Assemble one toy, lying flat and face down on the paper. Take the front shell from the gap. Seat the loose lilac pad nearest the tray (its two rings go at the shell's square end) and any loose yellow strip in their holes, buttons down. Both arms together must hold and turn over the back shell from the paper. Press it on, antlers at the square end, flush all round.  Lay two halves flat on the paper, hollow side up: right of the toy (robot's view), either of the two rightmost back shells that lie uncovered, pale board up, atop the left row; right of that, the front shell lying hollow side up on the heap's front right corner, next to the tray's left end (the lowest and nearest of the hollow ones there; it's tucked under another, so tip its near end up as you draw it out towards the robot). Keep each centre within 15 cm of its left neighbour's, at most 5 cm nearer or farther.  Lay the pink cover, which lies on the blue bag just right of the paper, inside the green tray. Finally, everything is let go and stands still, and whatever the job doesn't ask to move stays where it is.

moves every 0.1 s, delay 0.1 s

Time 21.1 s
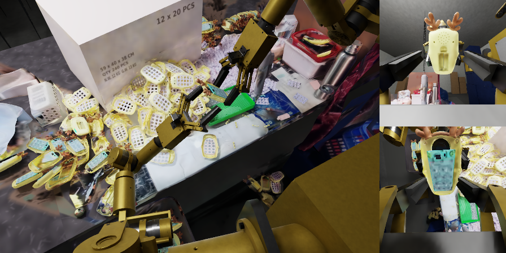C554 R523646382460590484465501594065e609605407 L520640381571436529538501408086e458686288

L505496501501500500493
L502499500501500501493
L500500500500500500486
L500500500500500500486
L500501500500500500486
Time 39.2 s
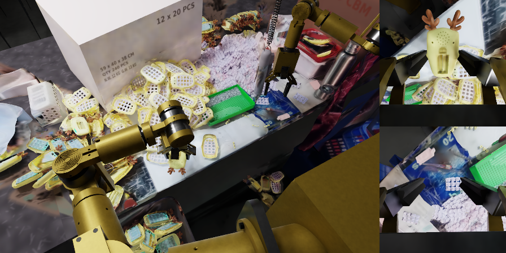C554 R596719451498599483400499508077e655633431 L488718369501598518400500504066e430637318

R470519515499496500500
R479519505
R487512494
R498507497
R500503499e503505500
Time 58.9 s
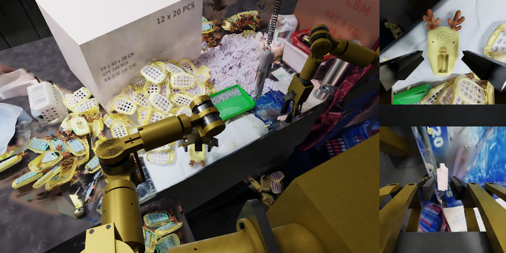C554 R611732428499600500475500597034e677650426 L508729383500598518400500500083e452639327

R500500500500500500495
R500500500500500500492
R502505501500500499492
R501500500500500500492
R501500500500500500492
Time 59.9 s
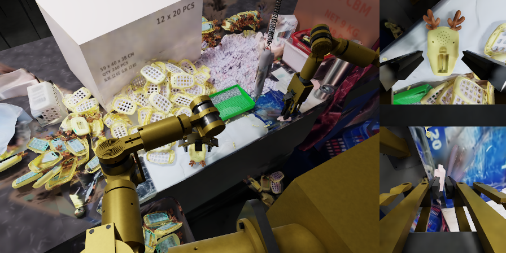C554 R610731429498600501475499597009e677650426 L508729383500598518400500500083e452639327

R501501499500500499495
R501501499
hold
hold
hold
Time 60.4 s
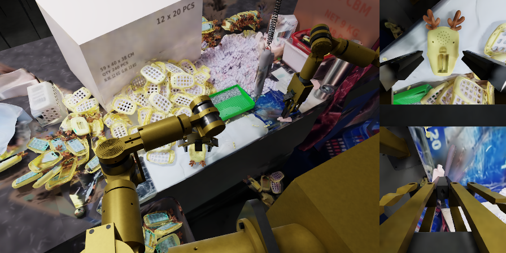C554 R610731429498600501476498597000e677649426 L508729383500598518400500500083e452639327

R500500502
R501501504
R501501506
R501500507
R501500506
R502501506
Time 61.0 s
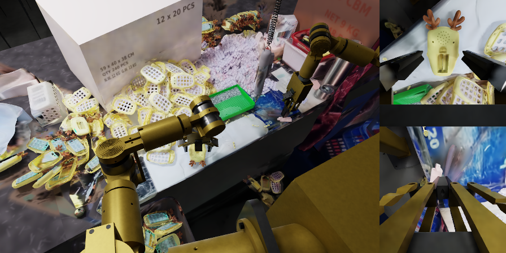C554 R610731431499600500475499597000e677649426 L508729383500598518400500500083e452639327

R501500507
R501499507
R499492504500502500500
R498485502500504501500
R489485502500512502528
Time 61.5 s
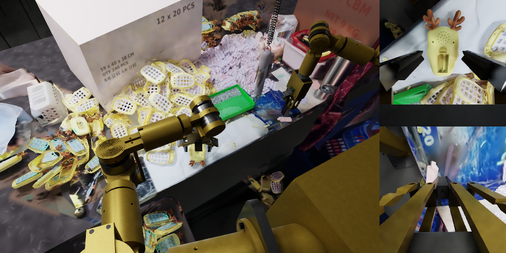C554 R611730433499600500477500597000e676649427 L508729383500598518400500500083e452639327

R481489503500519503528
R476492502499522504521
R476494502499524504500
R482496501499517503500
R488498500499510502500
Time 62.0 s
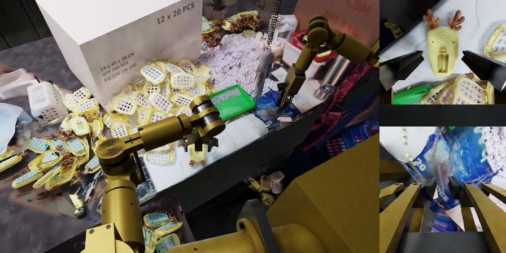C554 R601725434493600500515501599027e671649427 L508729383500598518400500500083e452639327

R495499500500505501500
R498499500
hold
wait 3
R501501499497498500495
R503502499495497500495
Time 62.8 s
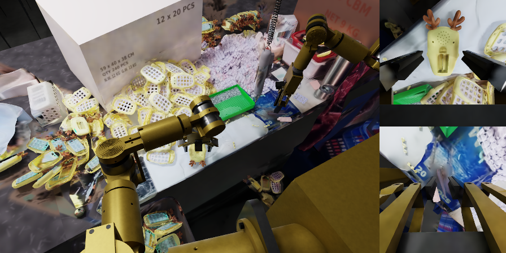C554 R600725434493600499518502598026e670649427 L508729383500598518400500500083e452639327

R507504499490496500492
R509505497485494500492
R510506498483495500492
R509506498483494500492
R507505498487496501494
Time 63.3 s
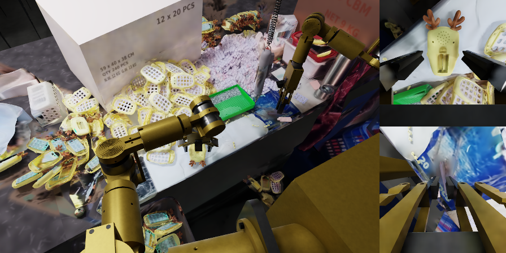C554 R605728434494596473506527596011e669648427 L508729383500598518400500500083e452639327

R503504499491498501495
R502504500496499500495
R499503499
R499504500
R500504500
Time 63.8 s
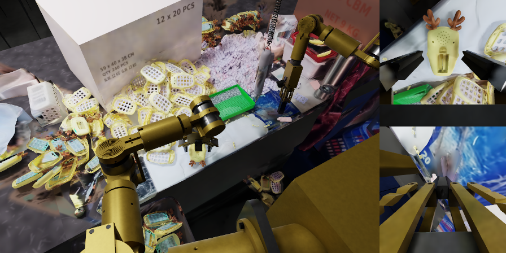C554 R606729433494594466505535594000e666647428 L508729383500598518400500500083e452639327

R500502500
hold
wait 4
R500502499
R500503499
R500502501
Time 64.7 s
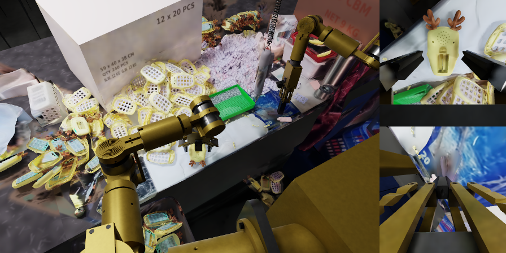C554 R605730433494594466505535594000e665647427 L508729383500598518400500500083e452639327

R500501504
R499501506
R499501507
R499500506
R499500506
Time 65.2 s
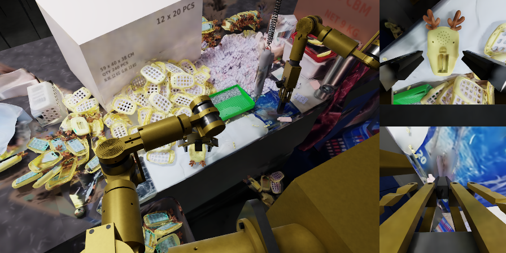C554 R606731435494594465505535594000e664647428 L508729383500598518400500500083e452639327

R499500506
R499500507
R499500507
R500500506
R500493504
